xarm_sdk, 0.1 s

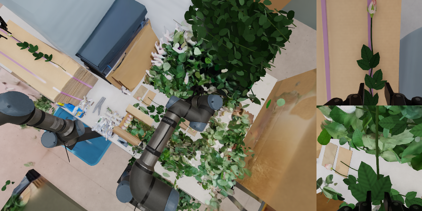R 686 -302 232, -10 39 -92, 30 -87 -40, 21. L 435 748 433, 0 3 -100, 100 -2 0, 34. Camera 485 -245 1186, 10 6 -99, 54 -84 0
right.set_servo_cartesian([685.9, -302.0, 231.8, -156.4, -1.8, 18.4])
right.set_gripper_position(205)
left.set_servo_cartesian([434.9, 747.8, 433.1, 179.8, -1.7, 89.1])
left.set_gripper_position(330)

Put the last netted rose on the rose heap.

right.set_servo_cartesian([694.8, -295.0, 233.3, -163.8, -1.6, 31.5])
right.set_gripper_position(209)
left.set_servo_cartesian([434.9, 747.7, 433.1, 179.8, -1.7, 89.1])
left.set_gripper_position(332)
